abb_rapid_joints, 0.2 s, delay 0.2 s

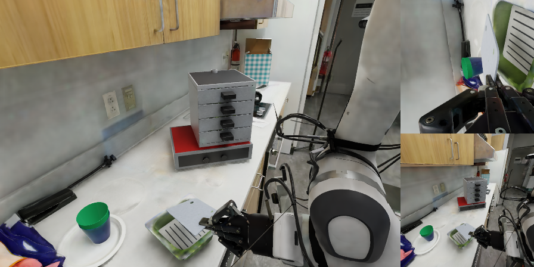R joints 49 21 -3 -156 -142 111 94, 433 249 138, 94 14 -30, -31 6 -95, 4. Camera 241 512 545, 53 -70 -47, -80 -59 -3
MoveAbsJ [48.9,20.6,-2.9,-155.6,-142.0,110.6,94.1], vmax, fine, tool0;
g_MoveTo 3.8;

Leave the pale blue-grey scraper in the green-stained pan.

MoveAbsJ [49.2,27.5,-1.3,-153.3,-142.4,107.6,99.2], vmax, fine, tool0;
g_MoveTo 0.0;
